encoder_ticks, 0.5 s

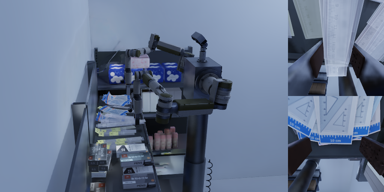R joints 13 48 -102 -80 -97 -119, 466 -305 72, 1 -1 -100, 0 -100 1, 83. L joints -7 71 -98 -97 91 -83, 436 132 22, 1 0 -100, 8 -100 0, 39. Camera 566 1774 793, -10 -93 -34, -99 11 0
2196,2595,884,1141,949,690,83,1964,2852,936,947,3088,1100,39

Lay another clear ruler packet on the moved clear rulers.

2196,2595,884,1141,949,690,84,1920,2855,944,904,3097,1104,54
